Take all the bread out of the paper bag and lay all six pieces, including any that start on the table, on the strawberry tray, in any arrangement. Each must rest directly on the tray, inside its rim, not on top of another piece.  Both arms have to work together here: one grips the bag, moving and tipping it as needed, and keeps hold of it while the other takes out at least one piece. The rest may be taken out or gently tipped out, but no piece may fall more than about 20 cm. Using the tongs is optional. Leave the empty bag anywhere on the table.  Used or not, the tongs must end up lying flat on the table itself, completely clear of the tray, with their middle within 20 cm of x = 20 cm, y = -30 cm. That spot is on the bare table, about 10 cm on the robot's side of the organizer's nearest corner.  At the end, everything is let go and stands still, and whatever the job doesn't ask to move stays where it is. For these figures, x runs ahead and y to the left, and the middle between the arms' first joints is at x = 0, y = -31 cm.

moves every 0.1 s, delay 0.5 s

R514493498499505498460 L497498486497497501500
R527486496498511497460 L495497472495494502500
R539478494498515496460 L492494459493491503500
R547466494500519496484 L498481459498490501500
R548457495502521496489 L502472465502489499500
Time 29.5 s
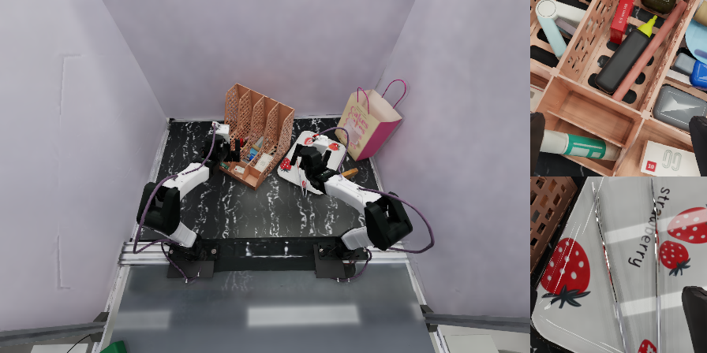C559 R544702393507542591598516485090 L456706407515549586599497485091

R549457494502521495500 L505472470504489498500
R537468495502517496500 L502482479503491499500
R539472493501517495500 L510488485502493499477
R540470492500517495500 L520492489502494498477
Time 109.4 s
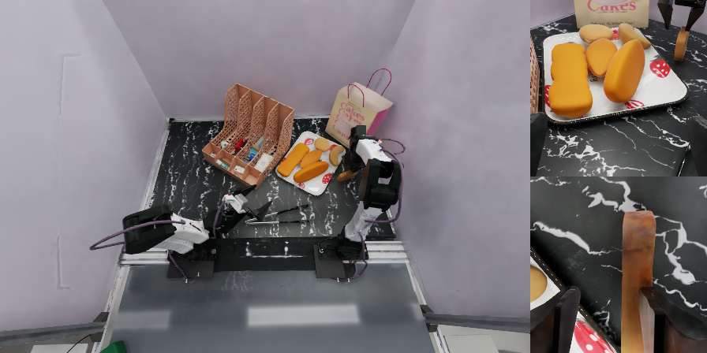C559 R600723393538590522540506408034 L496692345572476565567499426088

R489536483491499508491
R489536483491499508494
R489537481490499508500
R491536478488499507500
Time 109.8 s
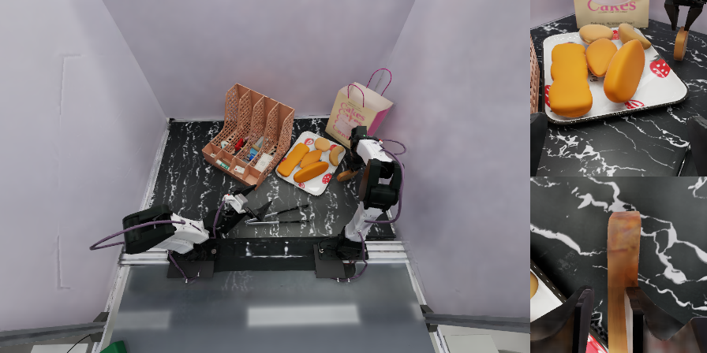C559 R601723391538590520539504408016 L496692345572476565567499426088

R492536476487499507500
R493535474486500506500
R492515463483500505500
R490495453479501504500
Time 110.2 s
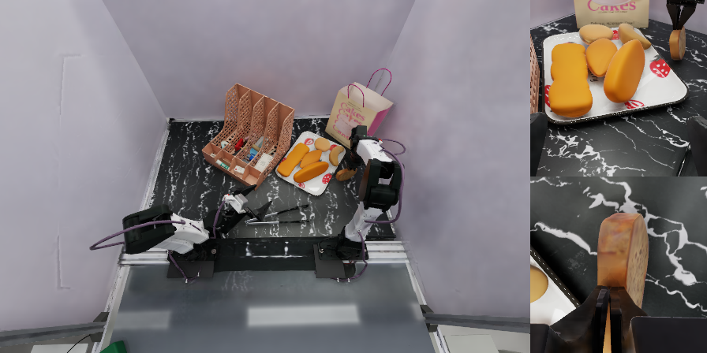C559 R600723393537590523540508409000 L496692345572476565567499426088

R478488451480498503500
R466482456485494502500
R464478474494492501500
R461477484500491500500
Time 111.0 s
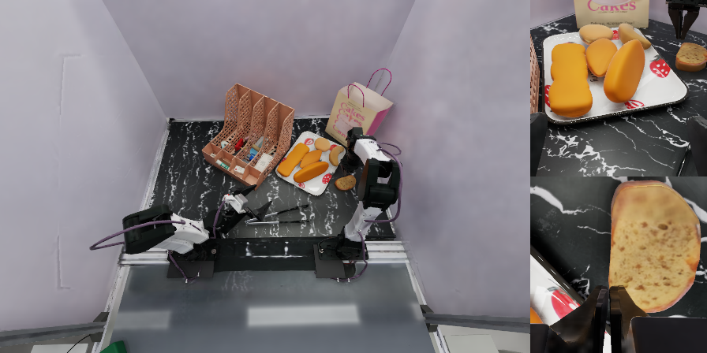C559 R592724387530594514543500409000 L496692345572476565567499426088

R469494497505492500500
R462493500507490501500
R466493501507490500500
R475505500505493500500
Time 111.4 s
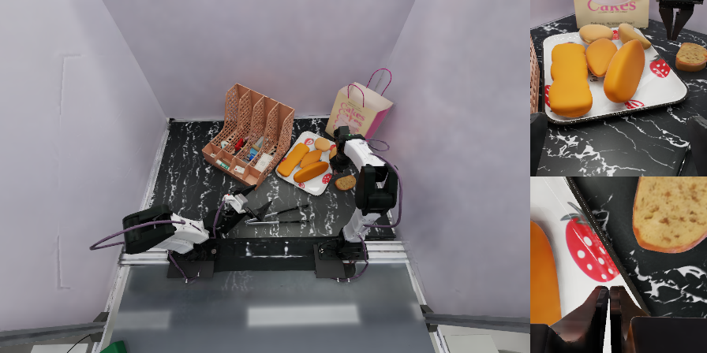C559 R579720384528594519553501415000 L496692345572476565567499426088

R484518497502495500500
R493525494
R497526494500499499500
R502524493498500498500
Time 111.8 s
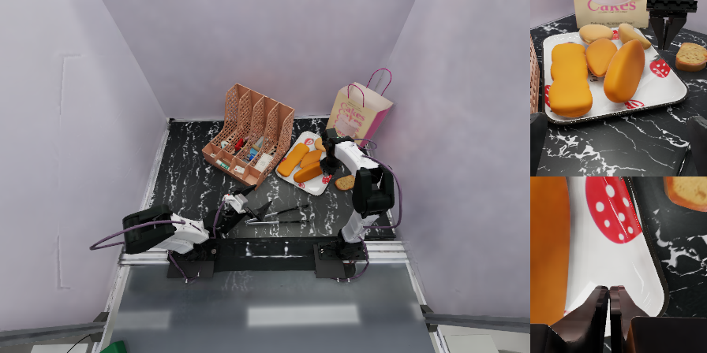C559 R568720383525594523562502421000 L496692345572476565567499426088

R505522490497500498500
R505517491497500498500
R505511492
R503506497499500499532
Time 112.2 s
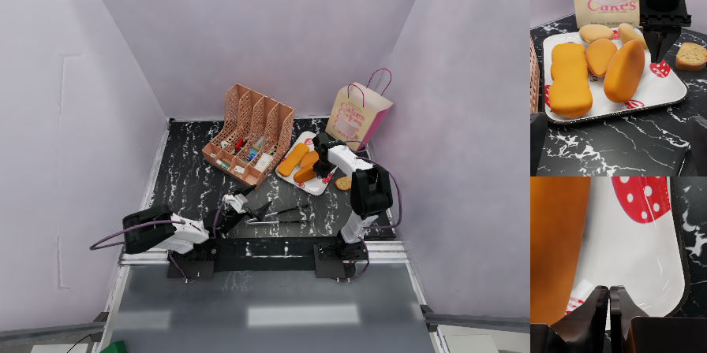C559 R562724382523594525566503425000 L496692345572476565567499426088

R503505498500500499532
R503505497499500498527
R503505497
R503503497
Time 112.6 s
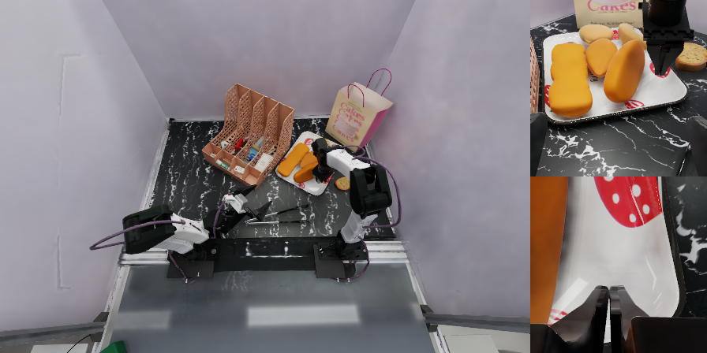C559 R562729379524594523566501425000 L496692345572476565567499426088

R503503498
R503502498
R504485485494500498500
R506468473488500497500
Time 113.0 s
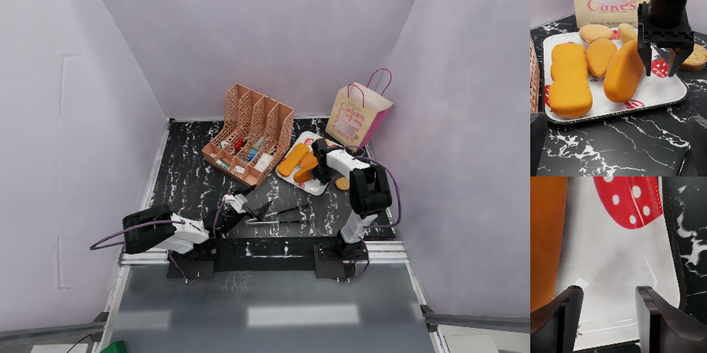C559 R562730379524594523566502425032 L496692345572476565567499426088

R504451477490497497500
R501436489495495499500
R507430497501492501500
R516431497503491502500
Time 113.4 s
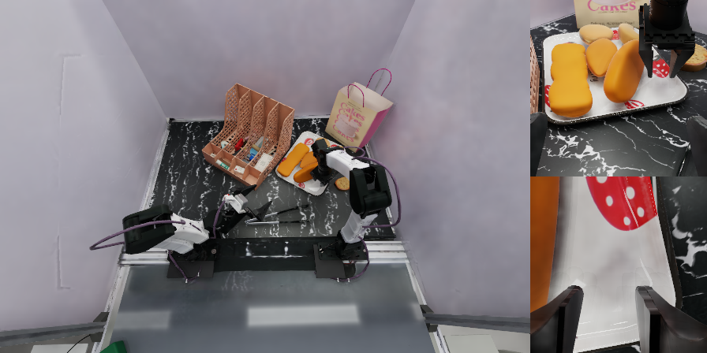C559 R563731379525594522566500425032 L496692345572476565567499426088

R532439490503494502500
R543445486503498503500
R548449482502498503500
R546450481501496504500
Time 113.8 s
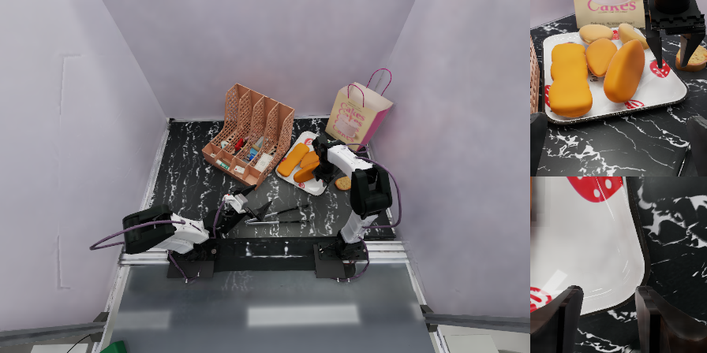C559 R564721375527595515567492426032 L496692345572476565567499426088

R546449485504498503500
R548449488506500503500
R531461491506499503500
R514472494505497502500
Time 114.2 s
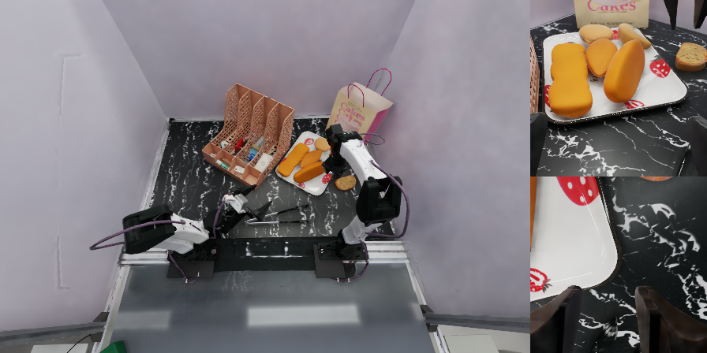C559 R574706374527595518568495427032 L496692345572476565567499426088

R498482496503495502500
R493486498503494503500
R493486500504495503500
R494486501504496503500
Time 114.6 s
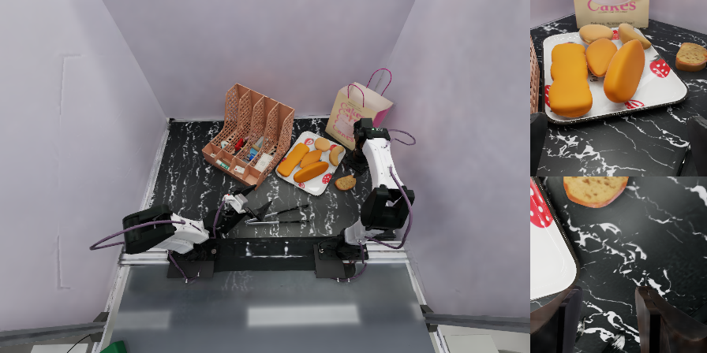C559 R591695370527594518564497423032 L496692345572476565567499426088

R495486501504497502500
R497489501504498501500
R498494500
hold
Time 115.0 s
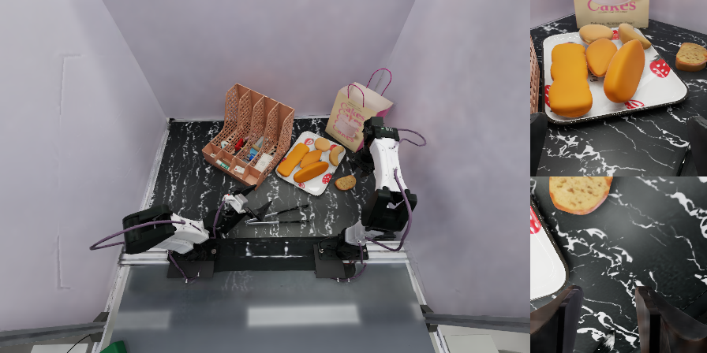C559 R594693369527595518564496423032 L496692345572476565567499426088

hold
R500503501
R501503501
R501502501
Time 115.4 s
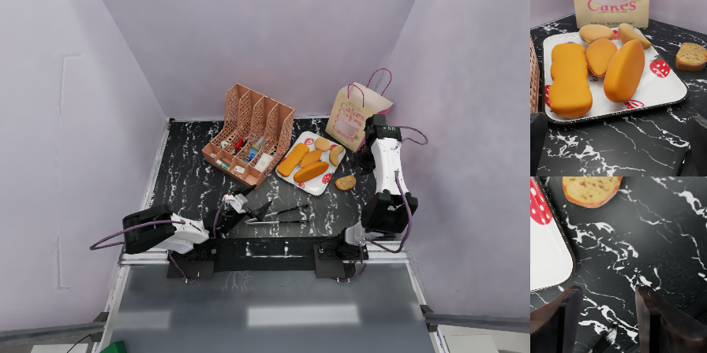C559 R592689369525594523566501425032 L496692345572476565567499426088

R501502501
R501502501
R501502501
R501502501
R500502501
R502515508501507498540
R503529514503514497540
R504533516504516496540
R507540518505520495521
R509540522508523494516
R510534520508521494506
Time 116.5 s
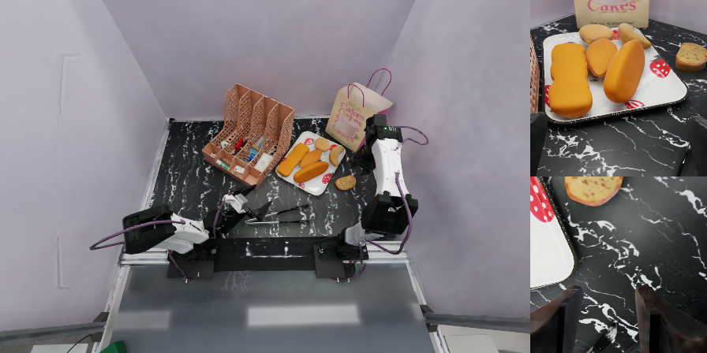C559 R592689369524594523567501425038 L496692345572476565567499426088

R510536520508521494500
R510534519508521494500
R509534517507520494500
R508525512505516495500
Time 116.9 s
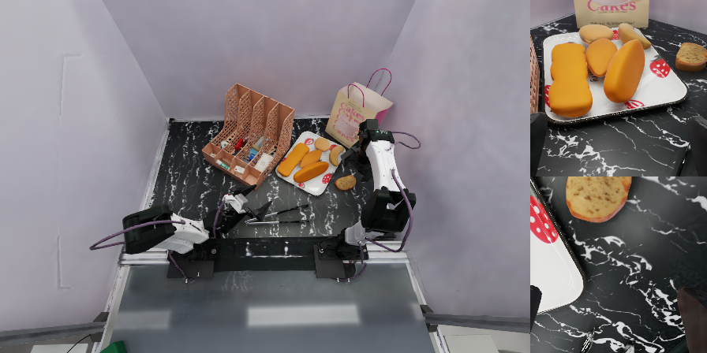C559 R592698372529593521558501418087 L496692345572476565567499426088

R507521507503512496500
R507519502502509496500
R506520498499508497500
R504521495498507497500
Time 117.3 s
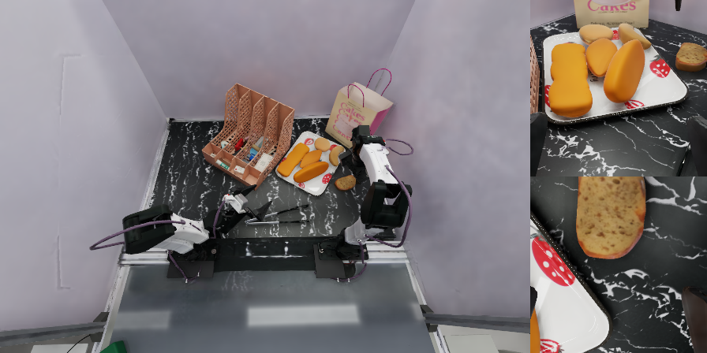C559 R593708377536591520544503410090 L496692345572476565567499426088

R504519496497506497500
R504517495498505497500
R504515495498505497500
R504516494498505497500
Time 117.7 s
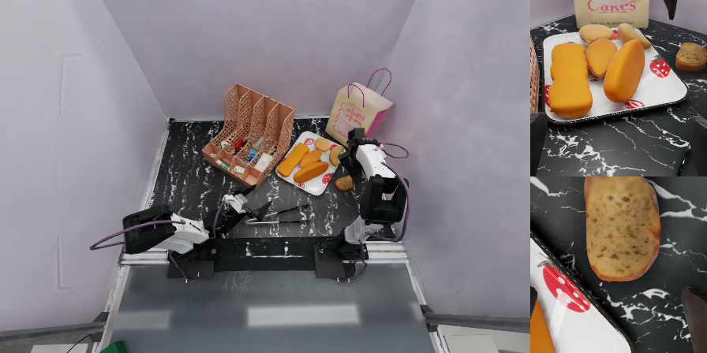C559 R594713379539590520536505407090 L496692345572476565567499426088

R504515494497505497500
R504513494497504497500
R504510494498504497500
R504507494499503497500
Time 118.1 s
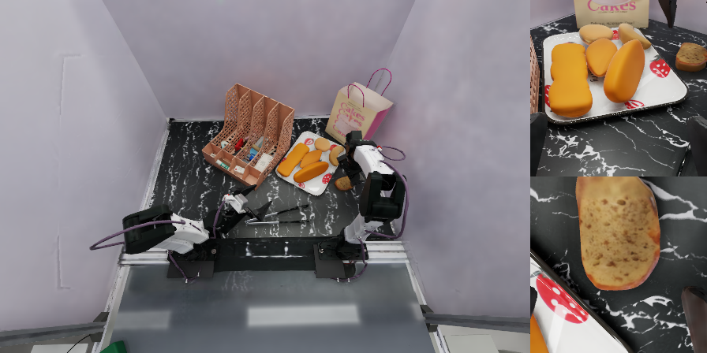C559 R594718379540590517532503405090 L496692345572476565567499426088

R504506494499503497500
R504506494499503498500
R504505494499503498500
R504504495499502498500
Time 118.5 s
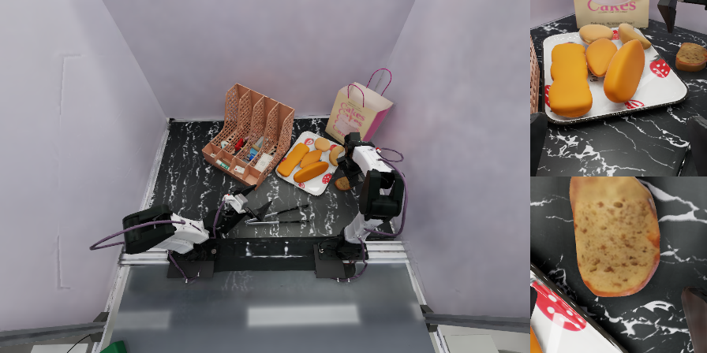C559 R594721379541590515531502405090 L496692345572476565567499426088

R503502497
R502500499
hold
hold
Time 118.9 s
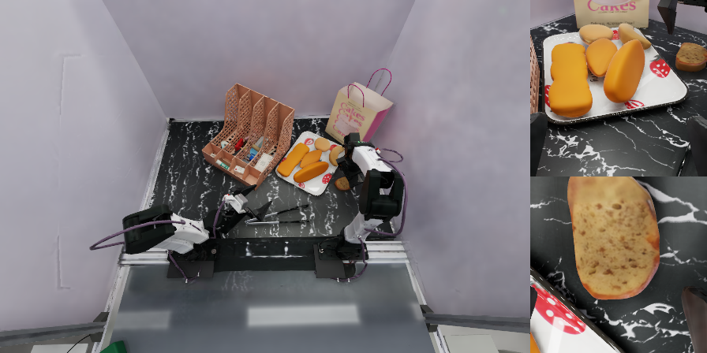C559 R594722379541590514530501405090 L496692345572476565567499426088

hold
hold
R500511508502499500500
R499521515504497500500
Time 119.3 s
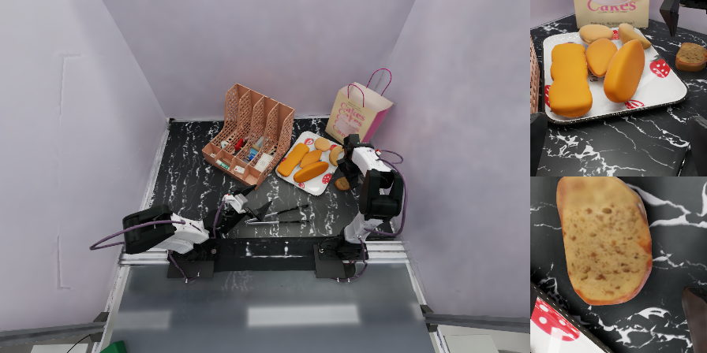C559 R594723378543589513529500404090 L496692345572476565567499426088

R499523517505497500500
R499526513502497500500
R498522509501497500500
R498520506500497500500
R498519503499497500500
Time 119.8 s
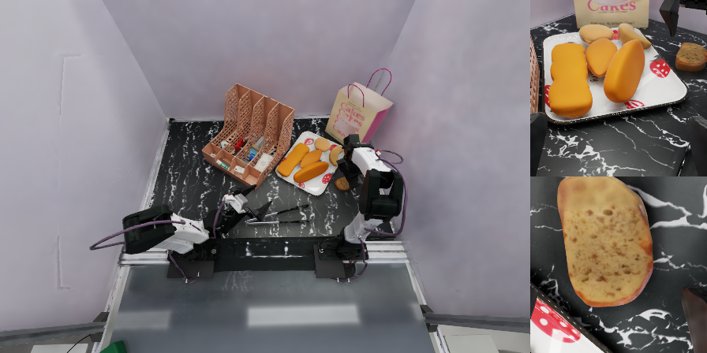C559 R595723378543589513528500404090 L496692345572476565567499426088

R498514503499497500500
R499511501499497500500
R499509499499497500500
R499509496498497500500
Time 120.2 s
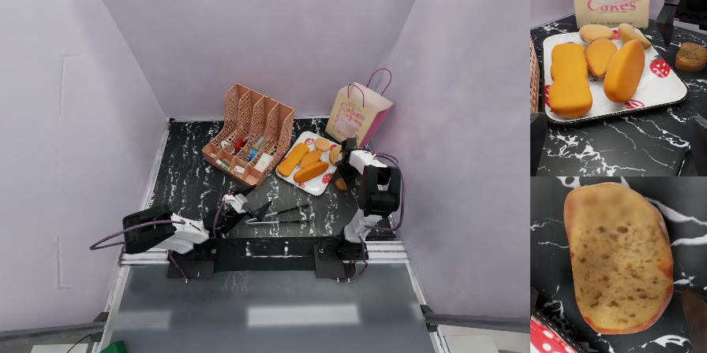C559 R595731381543589515529503404090 L496692345572476565567499426088

R499509494497497500500
R500509494497497500500
R500507496497497500500
R500506497498497500500
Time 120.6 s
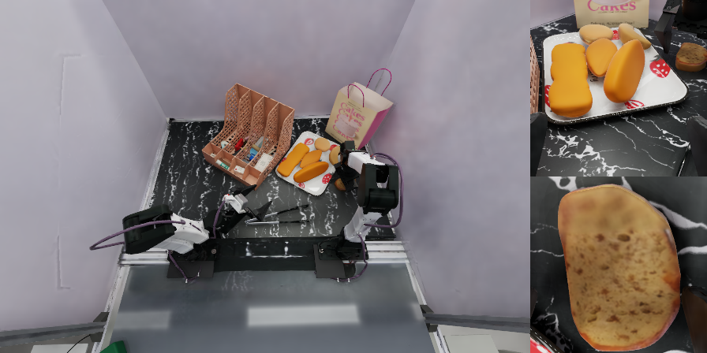C559 R595735381543589515529503404090 L496692345572476565567499426088

R500504499498497500500
R500504499498497500493
R500503499498497500493
R500503499498497500486
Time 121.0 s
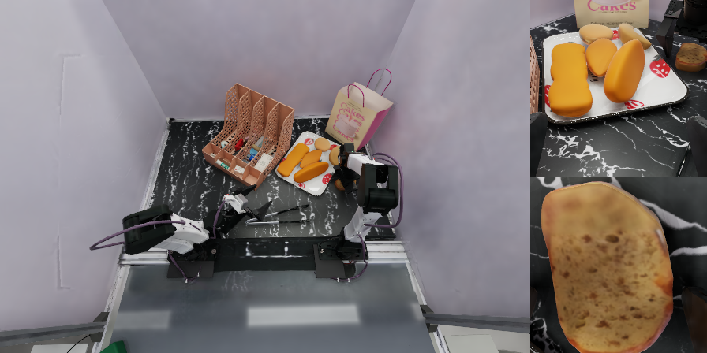C559 R594737379543589515529502404090 L496692345572476565567499426088

R500503499498498501486
R500503499499499501486
R499503499499499501486
R499503498499500501486
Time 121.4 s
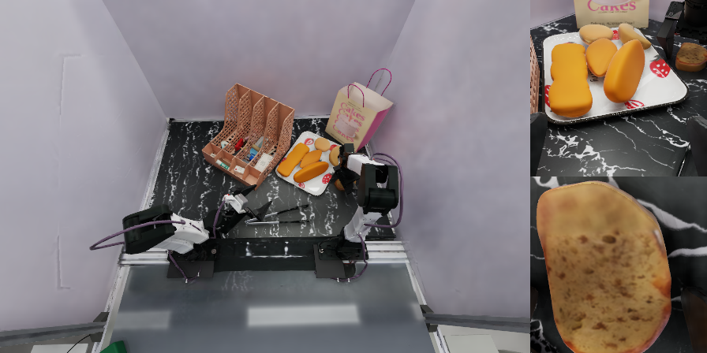C559 R594737379543589515529501404087 L496692345572476565567499426088

R498503498499500501486
R499503498499500501486
R498503498499500501486
R498502498499500501493
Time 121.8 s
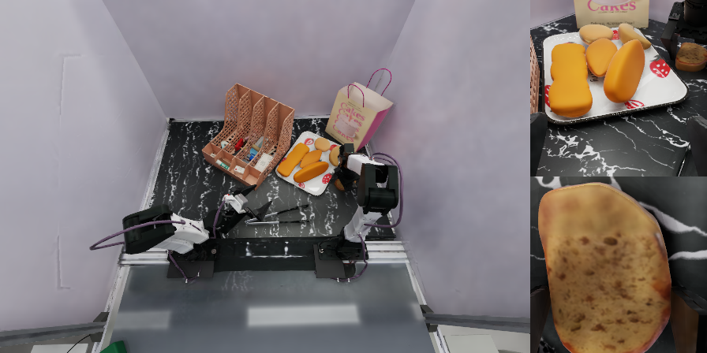C559 R595737379543589515531501405069 L496692345572476565567499426088

R498503498499500502493
R499502498499501501493
R499502498
R498502498
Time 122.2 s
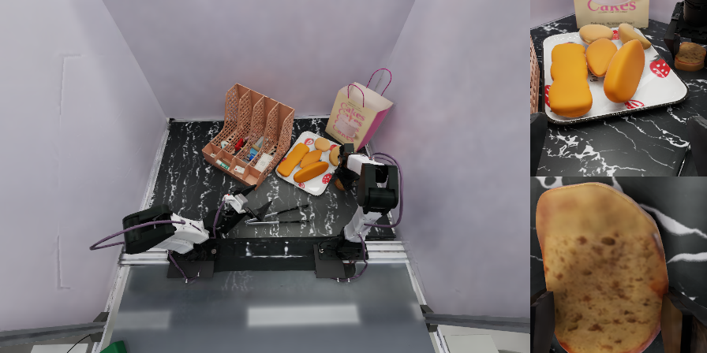C559 R595737379544589515532501405058 L496692345572476565567499426088

R498502498
R499502498
R499502498
R499502498
R499502498
R499502498
R499502498
R499502498
R499502498
R499502498
R498487487495503502490
R497471477491505502490
R485461484496505502490
R475452495502504500490
R463456504508501499490
R456462508510498499490
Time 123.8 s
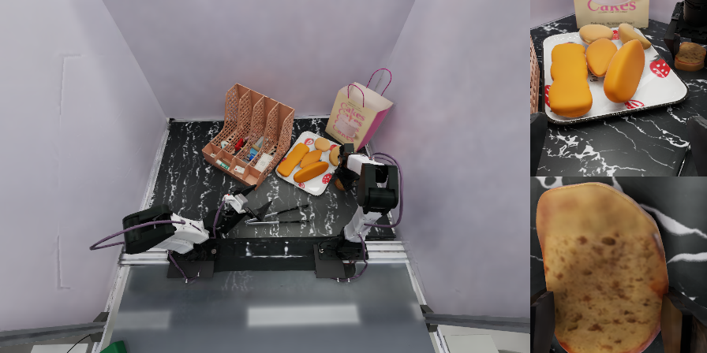C559 R595737379544589515532501405058 L496692345572476565567499426088

R459471506509498499490
R461476504508499499490
R460477507509498499490
R461476510510498499490
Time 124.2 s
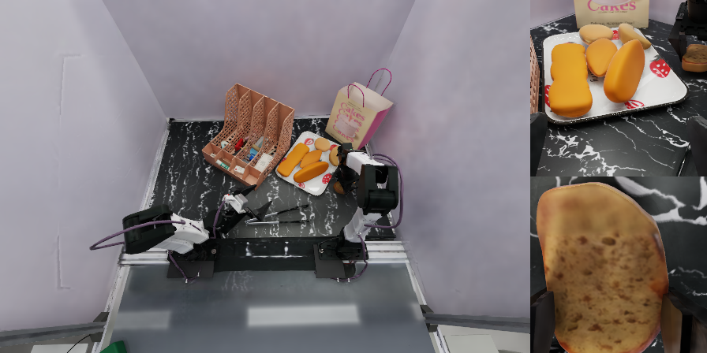C559 R590733373542591506530492405058 L496692345572476565567499426088

R459478517511496500490
R459480521512495501490
R458483524513493501490
R469486521511495501490
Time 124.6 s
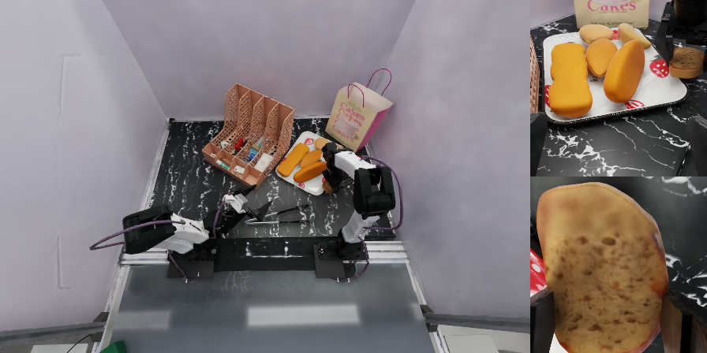C559 R576731373541591510537494407058 L496692345572476565567499426088

R481496518508498500490
R492504516506501499490
R496506514506502499490
R498505513507502499490
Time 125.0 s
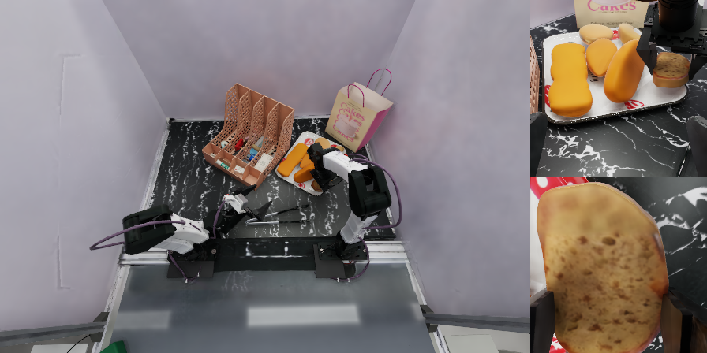C559 R563729374539591517544498410058 L496692345572476565567499426088

R501502507506502499490
R504503501504501498490
R504501501503501498490
R504498501503501498490
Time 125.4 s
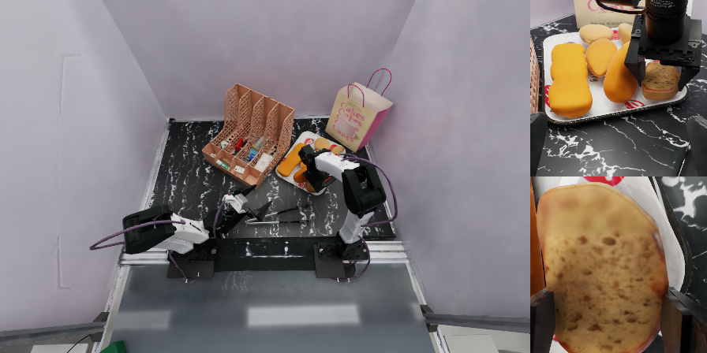C559 R557732374538591519549498413058 L496692345572476565567499426088

R504497500502501498515
R504497500502501498515
R504497499502501498512
R503497500
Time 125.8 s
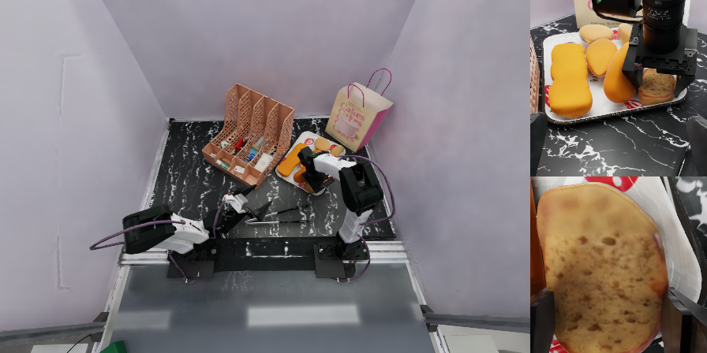C559 R557736376537591520549499413058 L496692345572476565567499426088

R503497499
R503497499
R503497499
R507480487496501496500
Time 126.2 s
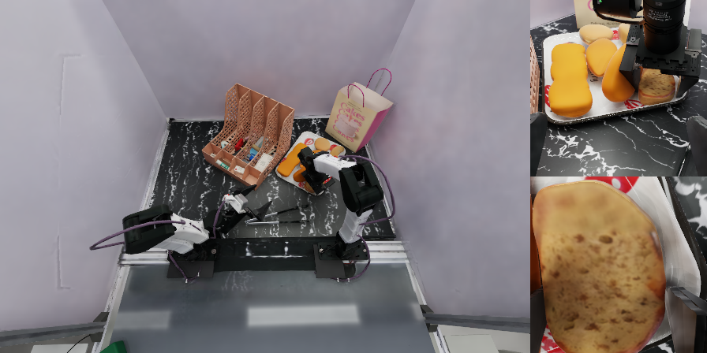C559 R557736376538590520548499413069 L496692345572476565567499426088

R511464475490500493500
R510448479491496494500
R508435487494492496500
R518427496502493499500
R530425501506496502500
R546428495506498502500
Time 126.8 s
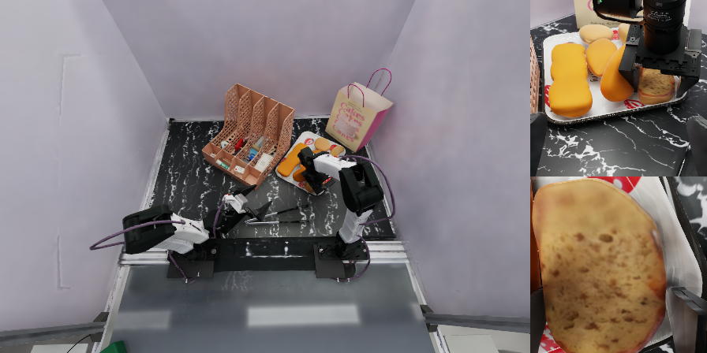C559 R557736375538590520548499413070 L496692345572476565567499426088

R556432491504498502500
R558434492506500501500
R558435494508502501500
R538449498508500500500
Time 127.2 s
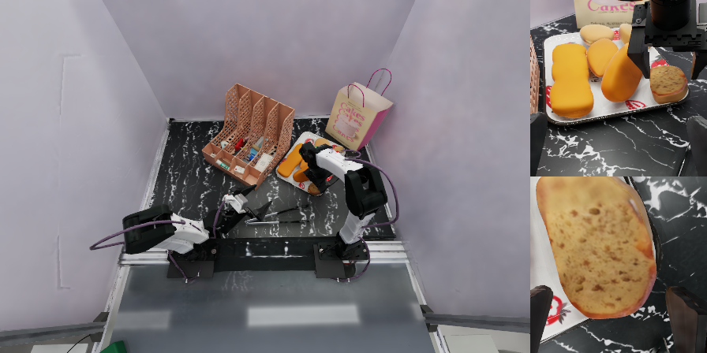C559 R560724371540590515552491415070 L496692345572476565567499426088

R519463500506498500500
R502476500504495500500
R498481502504495500500
R498481504505497500500
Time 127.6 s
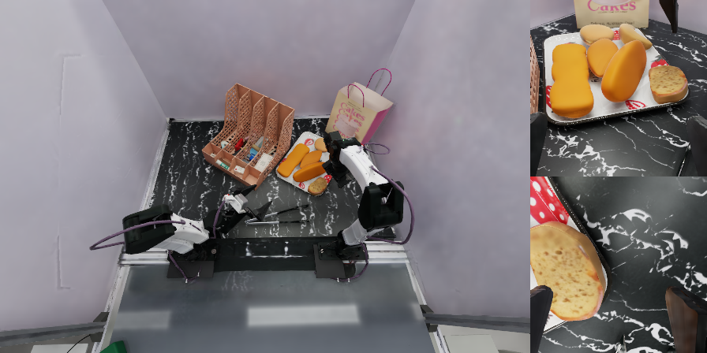C559 R577708369540590516547495412070 L496692345572476565567499426088

R498481505506497500500
R498482504506498500500
R499487502505499500500
R499493500503499500500
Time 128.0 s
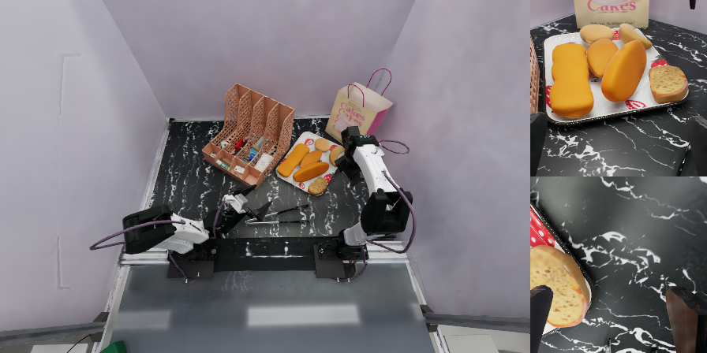C559 R585701368540590516545496411070 L496692345572476565567499426088

R500498500
hold
hold
hold
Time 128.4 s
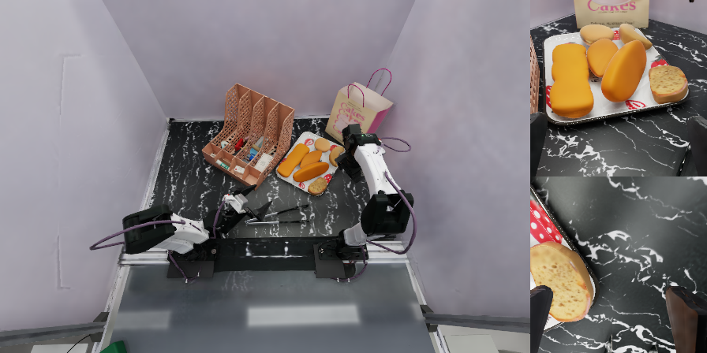C559 R585698369539590519547498412070 L496692345572476565567499426088

hold
hold
hold
hold
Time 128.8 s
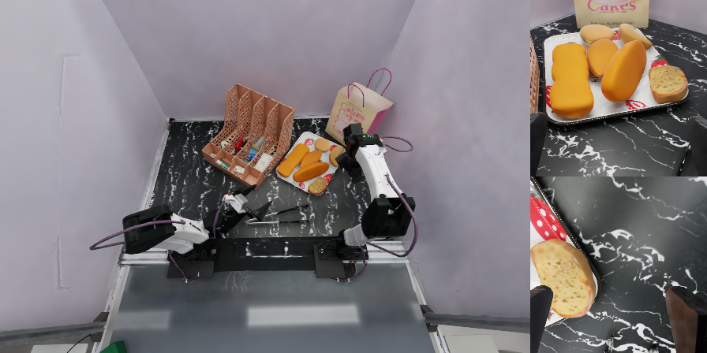C559 R585696369539589522548500412070 L496692345572476565567499426088

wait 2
R490512505504504501493
R481523508509507502493
R473534511512511502486
R473537506511510502486
R475533504511510501486
R478532501510508501486
R486522501508507500486
R488523497505504499486
R489525494502502498486
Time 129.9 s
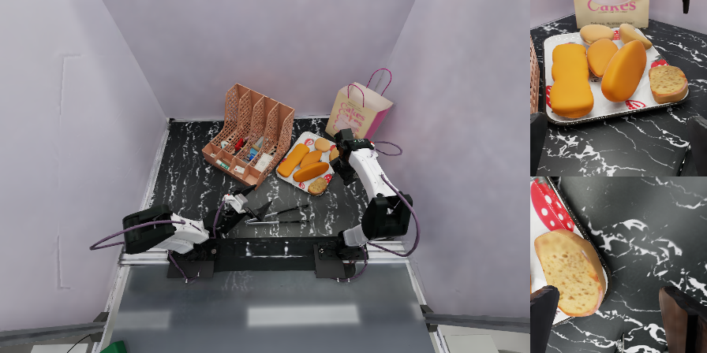C559 R578704369537590523547503412058 L496692345572476565567499426088

R486534487499498496486
R489530487498499496486
R495528494499501496486
R500527501500503497487
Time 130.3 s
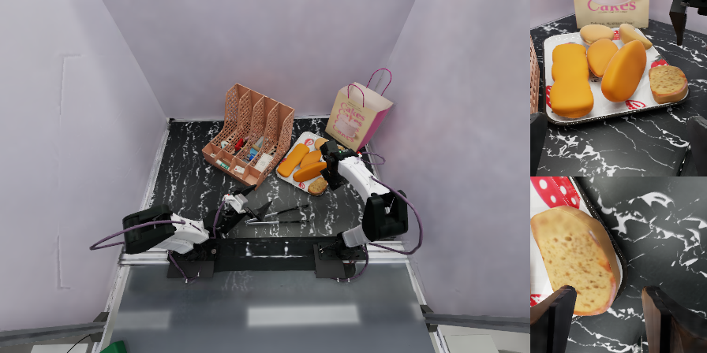C559 R570714368536590526545507411041 L496692345572476565567499426088

R505530498498503496490
R508532493495503495495
R505525498496503495500
R502517505497503495500
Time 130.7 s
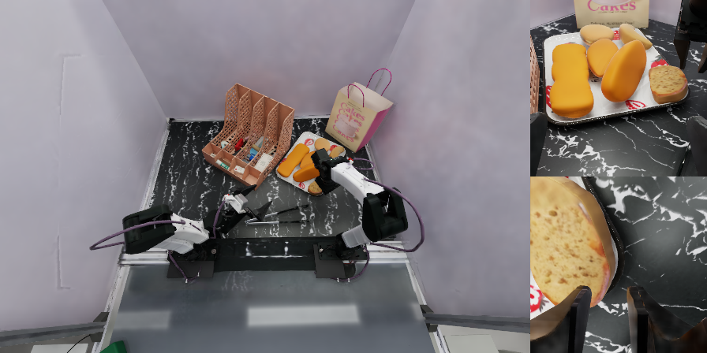C559 R564722364535590527550507413019 L496692345572476565567499426088

R500511512499503496500
R498505518500503496500
R499501518502503497500
R502501512502503497500
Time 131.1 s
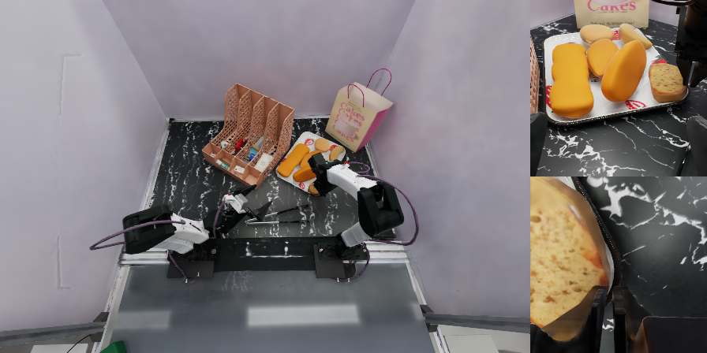C559 R563730364535590524550503413003 L496692345572476565567499426088

R509481490495499495500
R515461473489496493500
R521444481493496494540
R526435492499496497540
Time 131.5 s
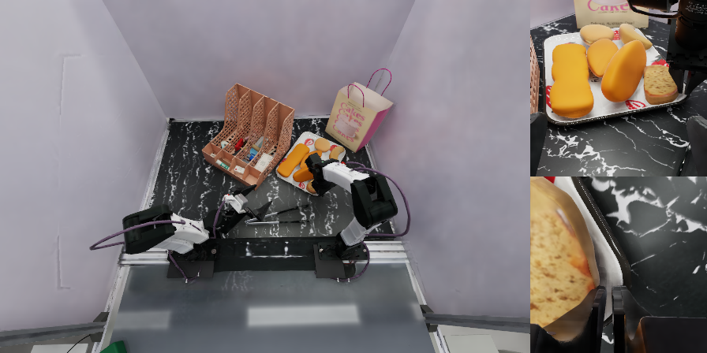C559 R562733366537591521550500413003 L496692345572476565567499426088

R539437499500498498537
R551443500498499498510
R557448502498502498506
R557448505501504499500
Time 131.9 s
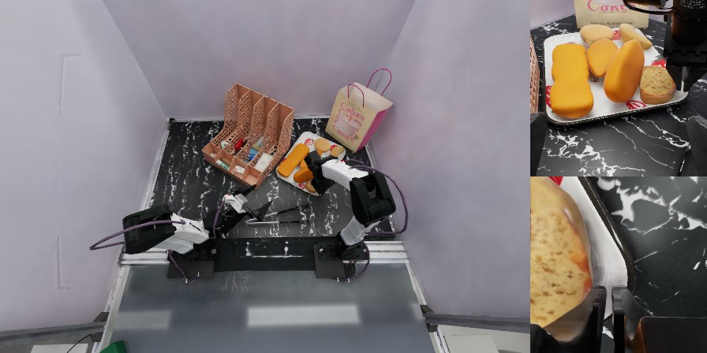C559 R562729366538591518551496414008 L496692345572476565567499426088

R538463502
R520478498
R505492493497498499500
R500497493497498500500
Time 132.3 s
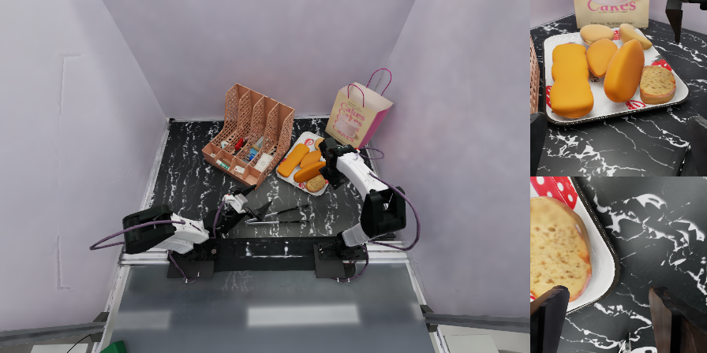C559 R573710368538590522551500414049 L496692345572476565567499426088

R500497495
R500496497
R500496498
R500496499
